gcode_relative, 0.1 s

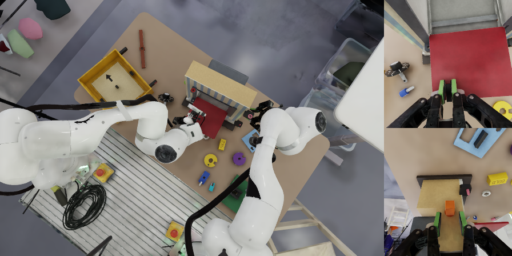R 684 -192 160, -8 52 -85, -99 -16 0, 32. L 506 3 155, 51 7 -86, 15 -99 0, 10. Camera 361 -111 1267, 11 8 -99, 59 -81 0

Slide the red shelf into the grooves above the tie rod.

T2 G91 G1 X1.6 Y0.2 Z-0.4 A0.0 B0.0 C0.0 S0.0
